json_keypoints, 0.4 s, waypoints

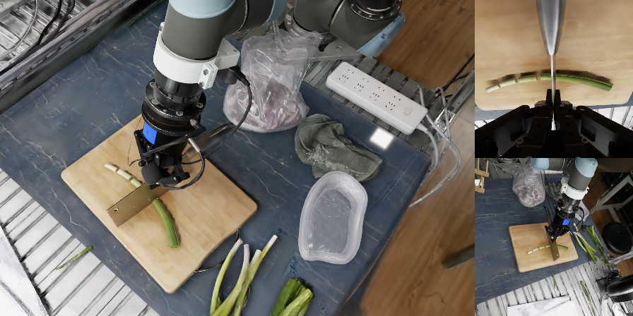R 610 20 88, 34 -7 -94, 20 98 0, 3. Camera 793 317 754, -41 -27 -87, -60 80 4
{"arm": {"points": [569.5, 28.4, 200.8, 607.8, 8.8, 88.1, 612.3, 31.6, 88.1]}}

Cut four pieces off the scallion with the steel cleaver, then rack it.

{"arm": {"points": [568.8, 28.8, 193.5, 607.0, 10.6, 80.8, 611.0, 30.4, 80.8]}}
